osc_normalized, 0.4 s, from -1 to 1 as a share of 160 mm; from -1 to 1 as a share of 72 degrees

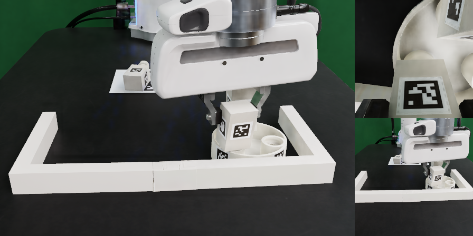R 623 43 79, 2 3 -100, -15 99 2, 35. Camera 1094 -73 305, -89 8 -44, 10 100 -1

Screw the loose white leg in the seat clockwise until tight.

[0.009, -0.001, 0.001, -0.004, 0.001, -0.666, 1.00]
